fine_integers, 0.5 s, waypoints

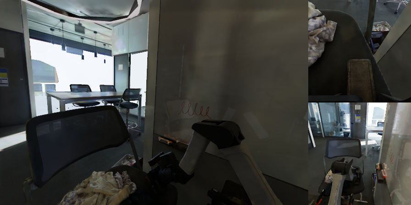R 466 -77 -6, 78 -18 -60, -10 -98 17, 70. Camera 119 418 537, 62 -77 -15, -77 -63 5
46587,-7739,-641,26431,-292,12984,6995

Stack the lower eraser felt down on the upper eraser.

42530,-15873,14436,25274,-1515,14127,6980
